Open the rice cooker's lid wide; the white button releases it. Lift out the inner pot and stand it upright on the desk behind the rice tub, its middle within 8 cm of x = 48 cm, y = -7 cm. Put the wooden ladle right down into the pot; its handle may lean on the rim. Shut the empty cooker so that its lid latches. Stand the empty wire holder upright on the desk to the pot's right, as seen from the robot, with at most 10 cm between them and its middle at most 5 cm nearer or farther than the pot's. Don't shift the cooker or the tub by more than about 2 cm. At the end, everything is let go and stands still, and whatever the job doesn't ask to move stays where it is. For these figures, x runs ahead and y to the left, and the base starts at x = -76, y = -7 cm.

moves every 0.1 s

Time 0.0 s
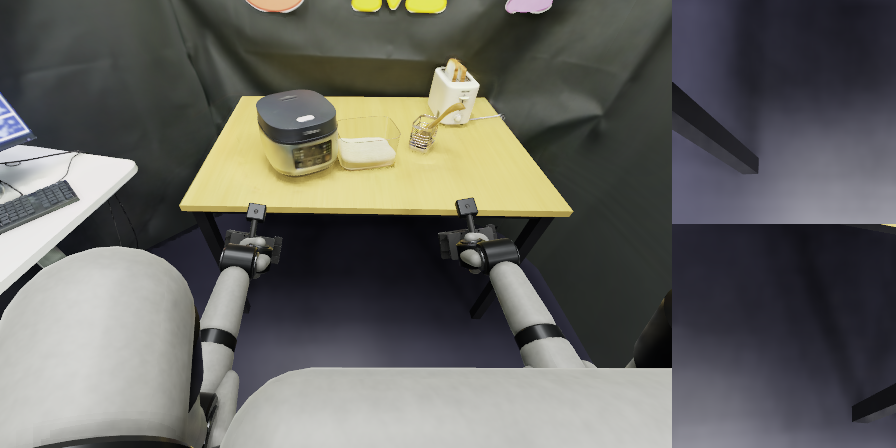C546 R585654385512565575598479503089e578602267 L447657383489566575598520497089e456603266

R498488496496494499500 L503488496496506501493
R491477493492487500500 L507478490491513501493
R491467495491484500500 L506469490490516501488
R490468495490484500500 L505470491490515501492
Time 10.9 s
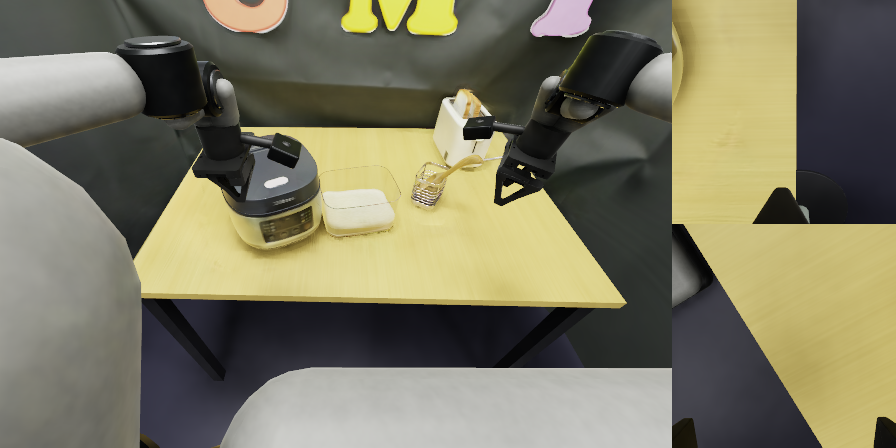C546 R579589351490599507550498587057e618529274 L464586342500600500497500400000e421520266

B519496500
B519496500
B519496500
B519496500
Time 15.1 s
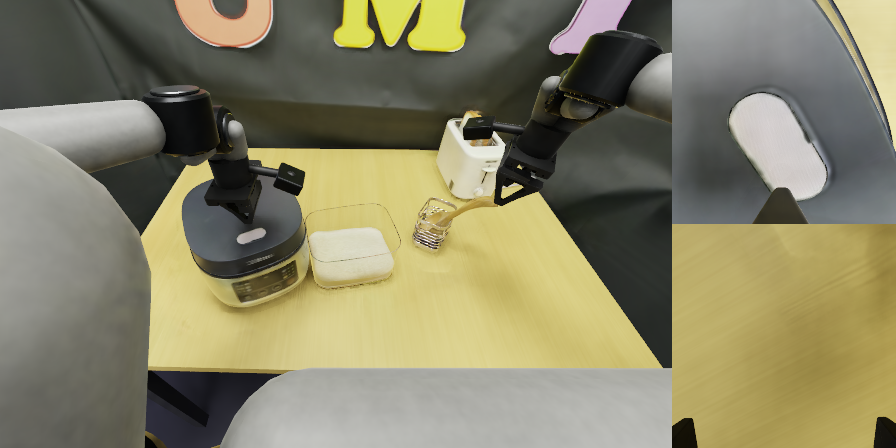C546 R573591350490599507550498587057e611531273 L459600341501600500496500400000e414527268

L500516501
L499515499
L499510501501501501500
L499506501
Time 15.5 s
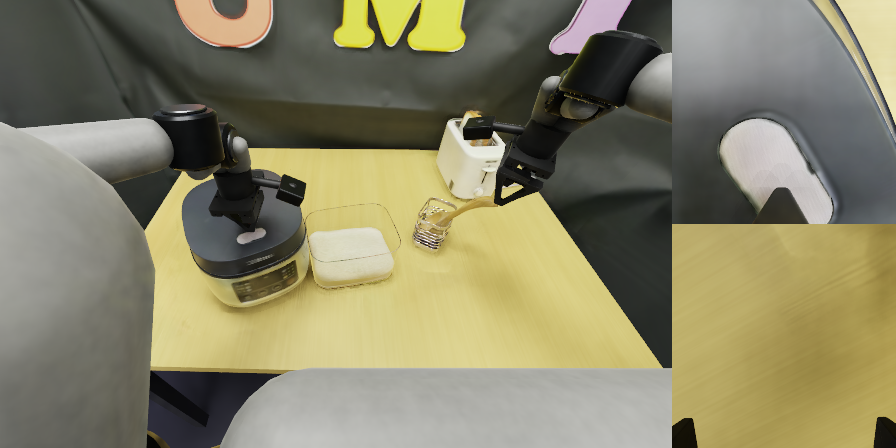C546 R573591350490599507550498587057e611531273 L459606341500600500495500400000e414530269

L500506500
L500506501
L500508501
L499508501
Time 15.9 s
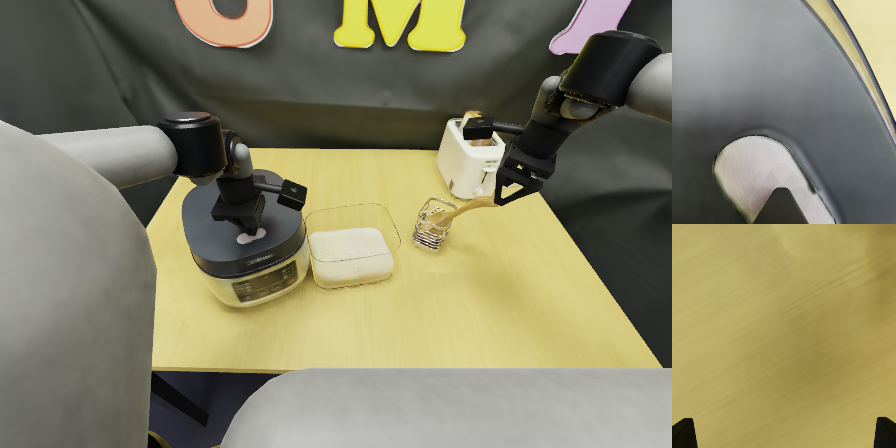C546 R573591350490599507550498587057e611531273 L459608341500600500495500400000e414531269

L499507501
L500504501
L499502501
L500502500
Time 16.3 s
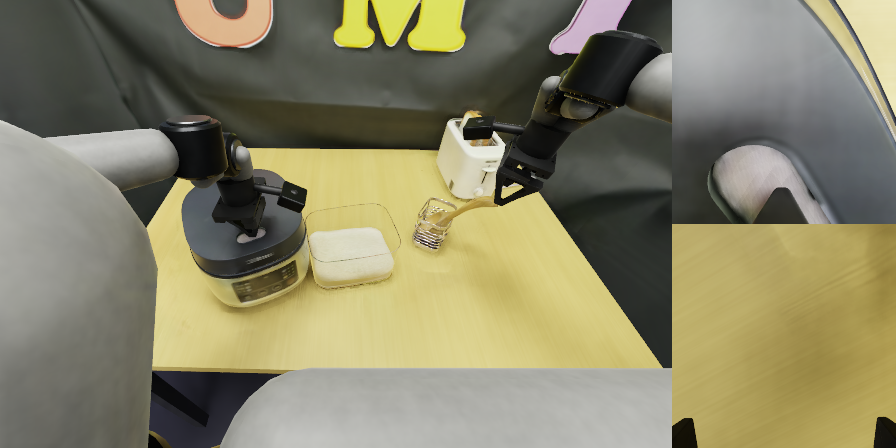C546 R573591350490599507550498587057e611531273 L459609341500600500495500400000e414531270

L499502500
L500502500
L500502500
L499502500
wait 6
L502483494
L504465487
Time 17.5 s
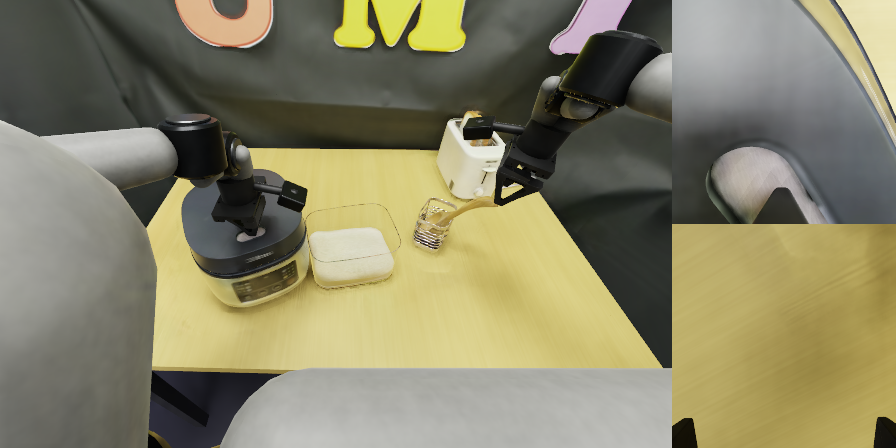C546 R573591350490599507550498587057e611531273 L459606341500600502494502400000e414529268

L502457478502500500514
L498460473504500500512
L493464469506499500523
L490465468507498500515
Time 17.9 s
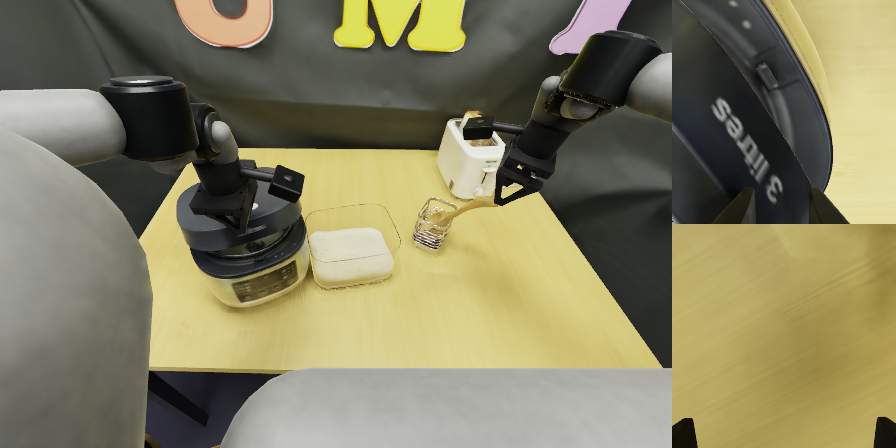C546 R573591350490599507550498587057e611531273 L460593331501600506493507400017e412518257

L492478480504498500508
L495491494
hold
hold
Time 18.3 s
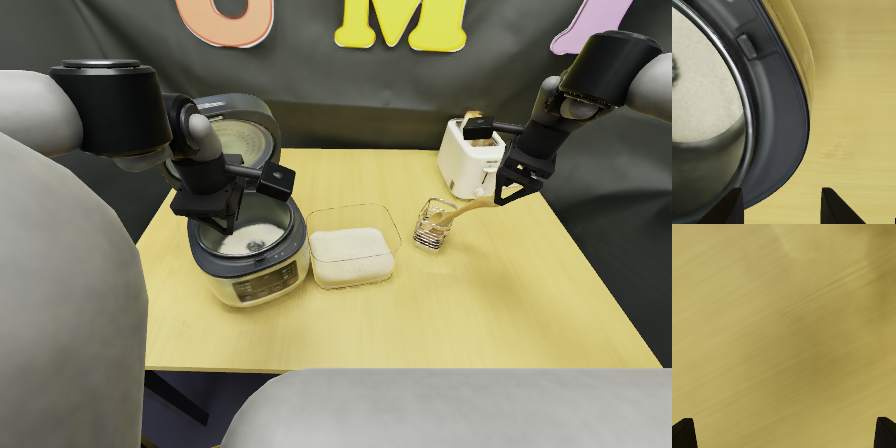C546 R573591350490599507550498587057e611531273 L458587326500599511495511401025e412512249

hold
hold
hold
hold
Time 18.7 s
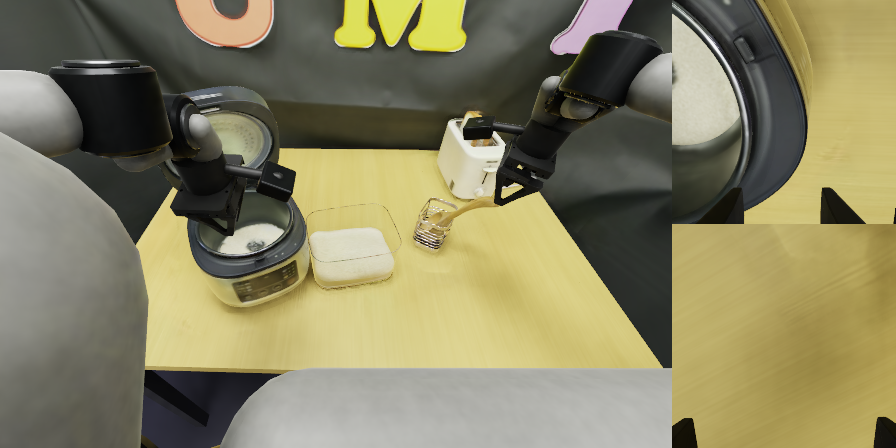C546 R573591350490599507550498587057e611531273 L458587326501599510495510401025e412513250

L495512505
L490525511
L488531513
L490532511
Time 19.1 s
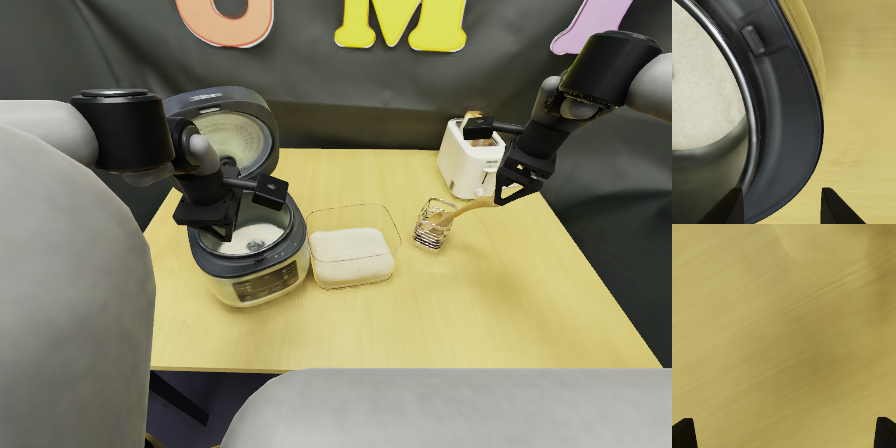C546 R573591350490599507550498587057e611531273 L454596330501600510496510401025e412516253

L489532513
L489531512e502511514
L492529510e503509513
L496520511
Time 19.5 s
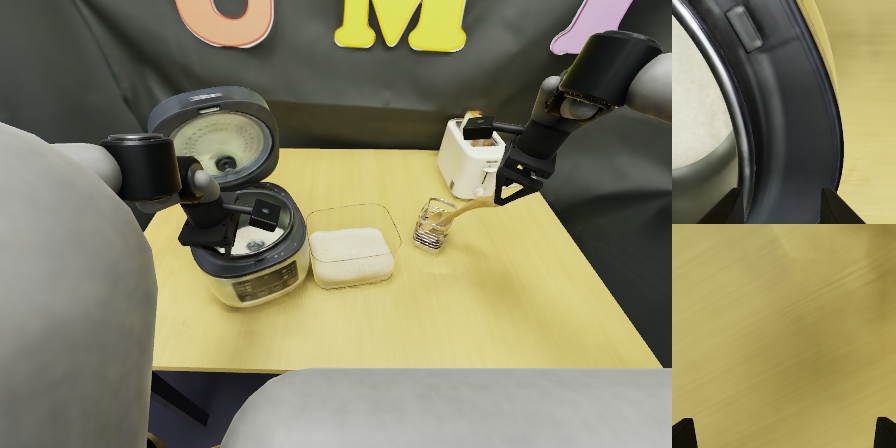C546 R573591350490599507550498587057e611531273 L450609333501600508496508400025e412521257

L498513513503502501500
L498511506
L499511502
L500510502
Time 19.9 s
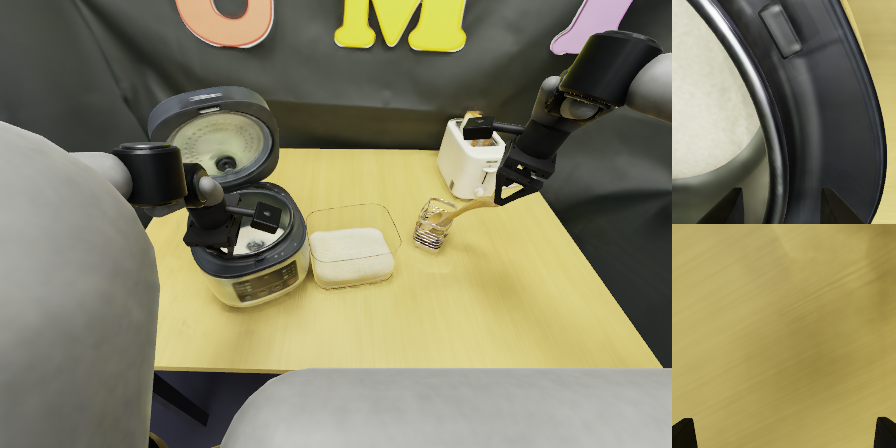C546 R573591350490599507550498587057e611531273 L449613335501600509495509401025e412524260

L500510502
L500510501
L500508501
L500507501
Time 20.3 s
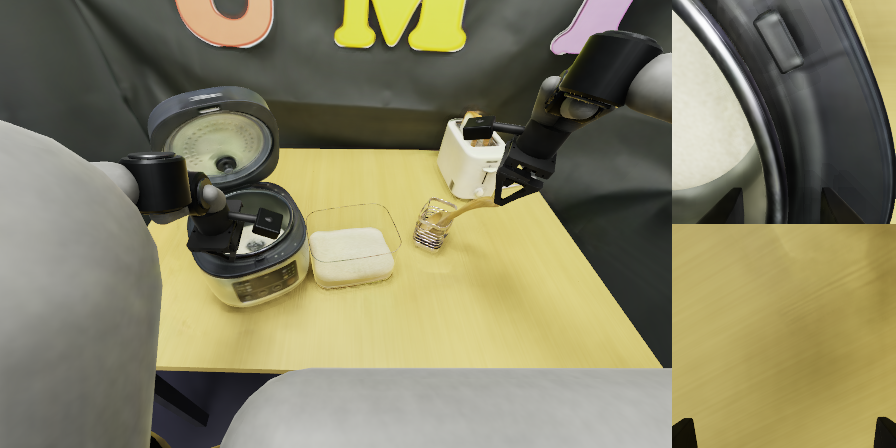C546 R573591350490599507550498587057e611531273 L449616335501600509495509401025e412526261

L500507501
L500508501
L500507500
L500503500
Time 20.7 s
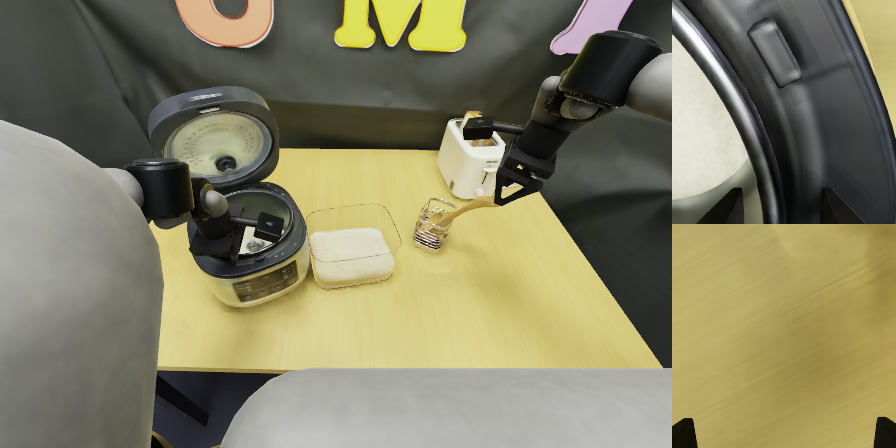C546 R573591350490599507550498587057e611531273 L449619335501600509495509401025e412527262

hold
L500500501501501501475
L500500502501501501475
L500501501500500500489
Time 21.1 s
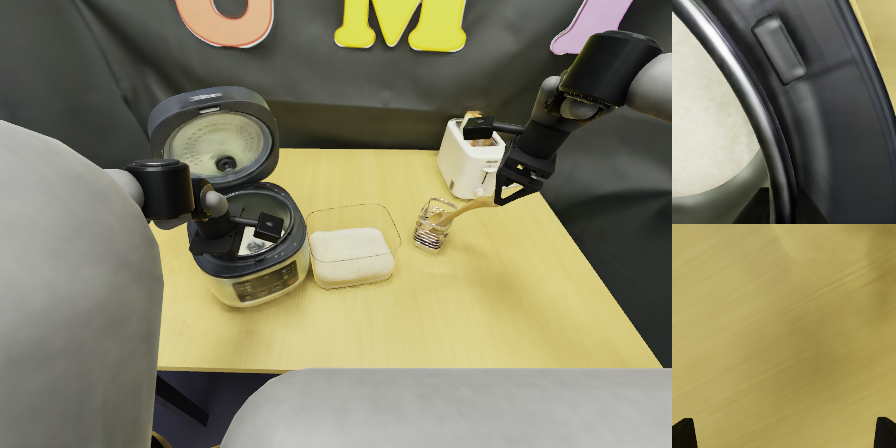C546 R573591350490599507550498587057e611531273 L449619336501599510495510401008e412527262

L501501500500500500493
L500501500500500500493
L501501500500500500493
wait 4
L501494501
L501487502
L500478503
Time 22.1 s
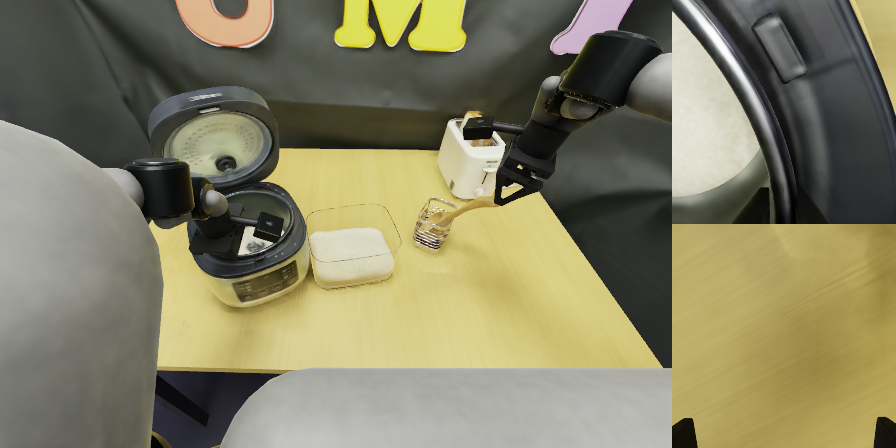C546 R573591350490599507550498587057e611531273 L449618336500600509495509401008e412526261

L499471502
L501464503
L501462503
L500462503
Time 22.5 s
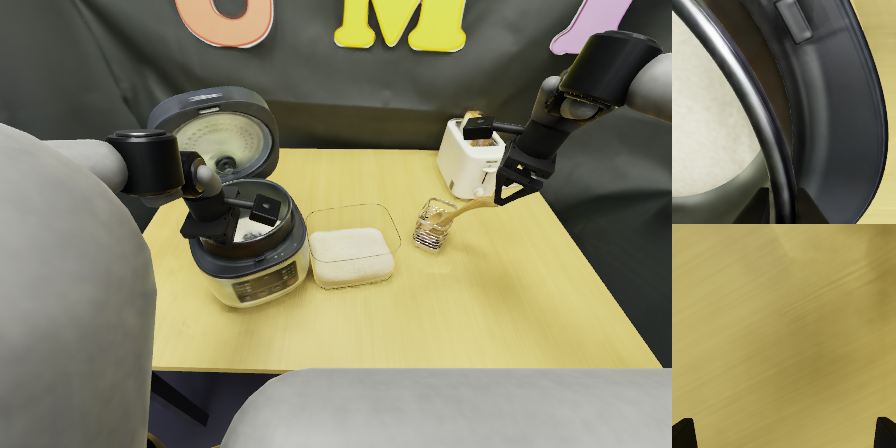C546 R573591350490599507550498587057e611531273 L449609336500600509495509400008e412522259

L500462503
L502463500
L503463498
L504464495
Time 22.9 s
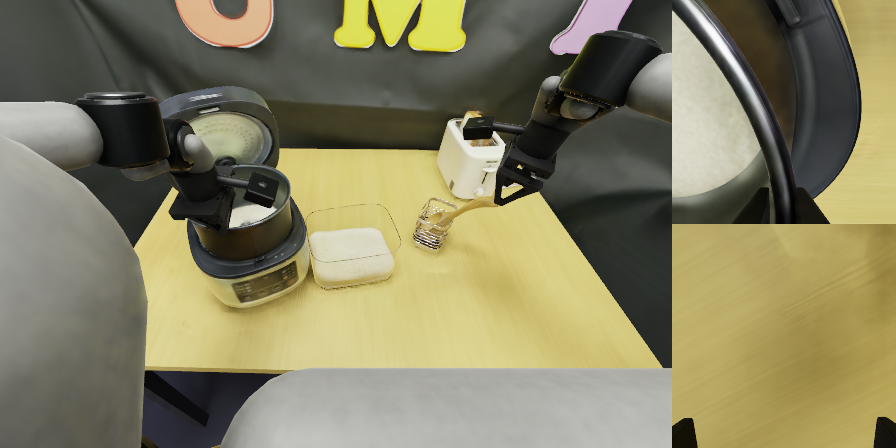C546 R573591350490599507550498587057e611531273 L450598334501600508495508400008e412517255

L504465492
L509468488
L512470486503499501492
L522477488
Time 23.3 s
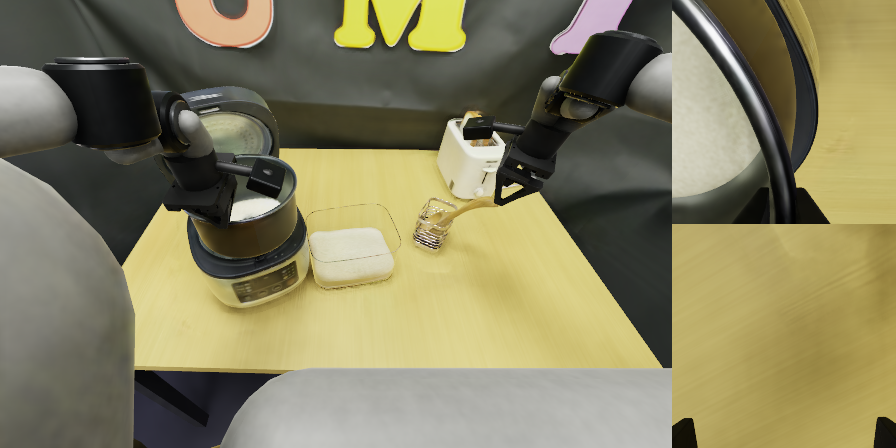C546 R573591350490599507550498587057e611531273 L454588328501600508494508400008e413512250

L529482491e508490503
L519487497e508490503
L524485507504501500493
L527484517506498501492
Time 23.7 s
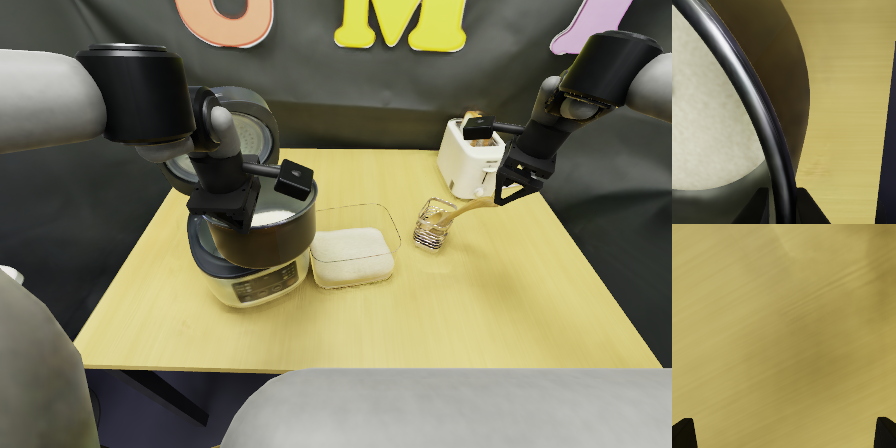C546 R573591350490599507550498587057e611531273 L465585324501600506496506400008e416510253

L524489512504499501492
L528491513503500500492
L529492518503497500492e516498532
L528492518503497500492e517496530
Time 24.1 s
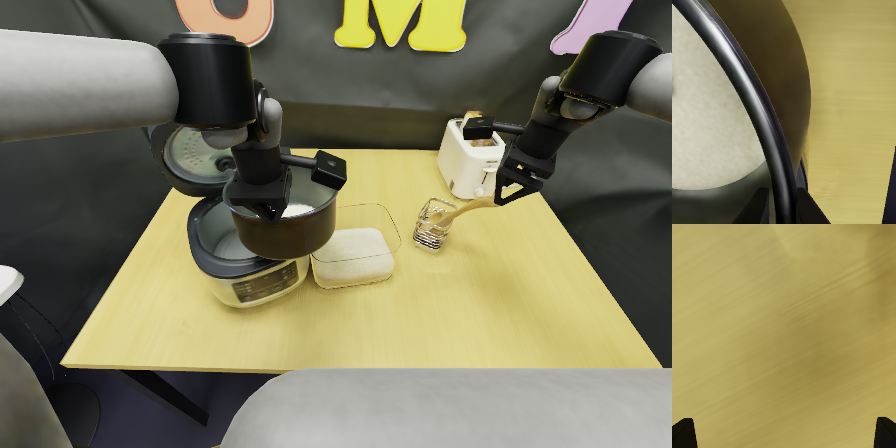C546 R573591350490599507550498587057e611531273 L476585328501600506499506400008e420512266

L530490519504498501492
L532491520504497500492
L528492519504497500492
L528492519503498500492
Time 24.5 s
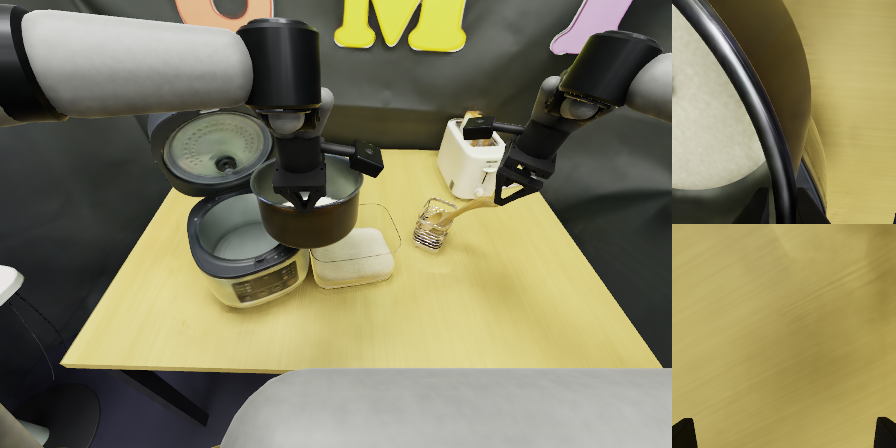C546 R573591350490599507550498587057e611531273 L487585334499600507503507400008e427514279

L529494522502496500492
L525492521503497499492
L524493521503497499492
L522494527502494500492e527499521
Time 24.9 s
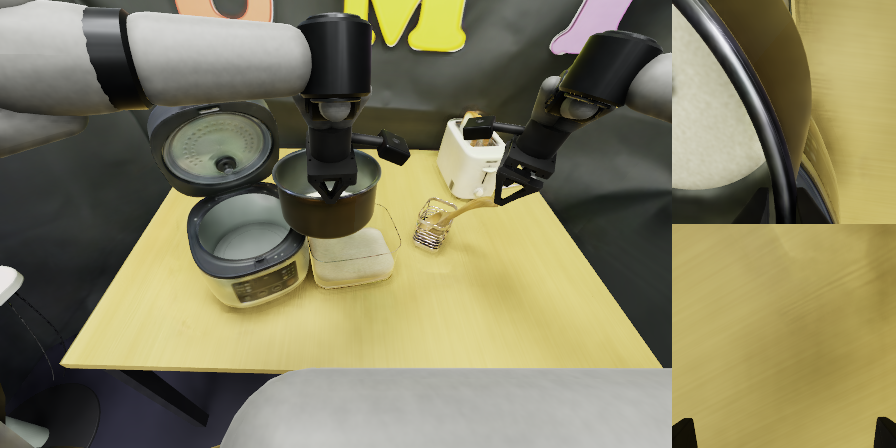C546 R573591350490599507550498587057e611531273 L497585341499600507509508401008e436517288

L518493527503494500492e525496516
L518490528504496500492
L517491532503494500492
L513492533503493500492
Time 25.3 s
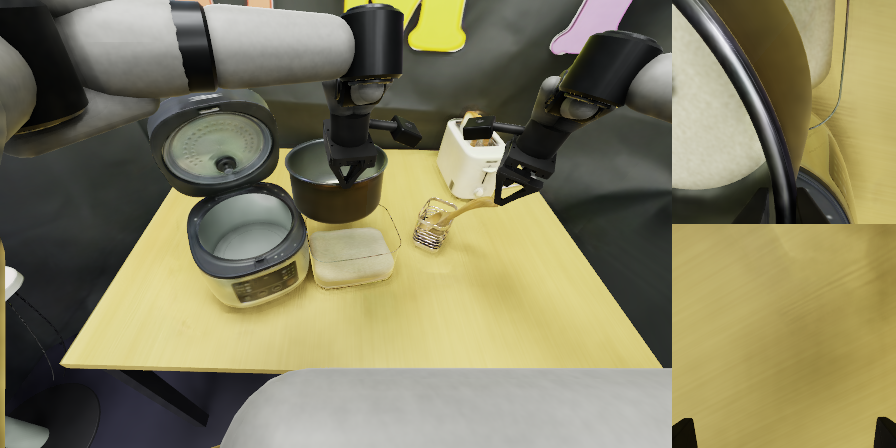C546 R573591350490599507550498587057e611531273 L503586352498600508517508402008e447518296

L513491534503494500492
L513492534502494500492
L512491534503494500492
L510489523504497499492
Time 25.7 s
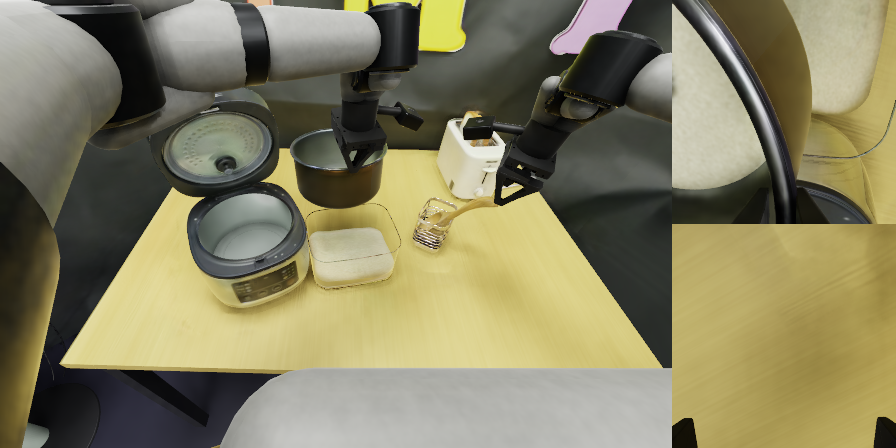C546 R573591350490599507550498587057e611531273 L507587363496600508526508404008e457519300

L509489518504498499492
L507490519503497499492e518492502
L505491520502497500492e520491501
L504489517503498500492
